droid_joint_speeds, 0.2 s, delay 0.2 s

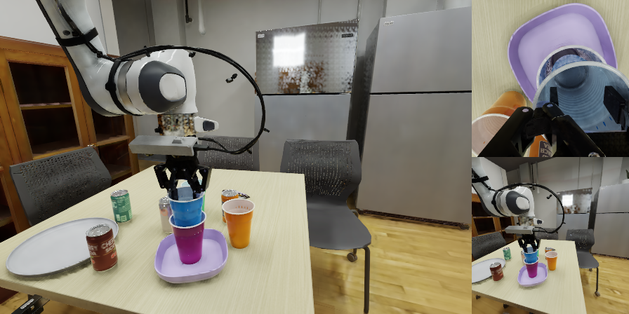R joints -5 11 -4 -141 0 152 -11, 476 -75 167, 0 0 -100, 0 100 0, 52. Camera 1 -323 420, 94 23 -26, 23 -97 -3

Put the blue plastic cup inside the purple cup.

[0.00, 0.15, 0.01, 0.02, 0.03, 0.13, -0.01, 0.40]
